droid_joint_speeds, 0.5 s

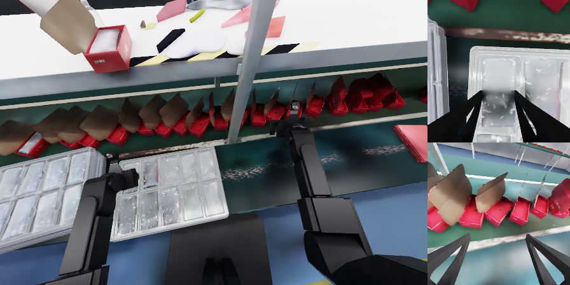R joints -6 9 0 -86 1 -1 34, 612 -287 136, 85 -13 -51, -5 -98 18, 99. L joints -18 -14 15 103 17 3 -63, 381 368 65, 41 11 -91, 24 -97 -1, 57. Torso joints 40. Base. Camera 218 25 639, 50 0 -87, 0 -100 0

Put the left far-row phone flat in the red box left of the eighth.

[0.00, 0.00, 0.00, 0.00, 0.00, 0.00, 0.00, 0.01, 0.01, 0.00, -0.01, -0.05, 0.00, -0.02, 0.04, 0.48, 0.000, 0.000, 0.000, 0.000]
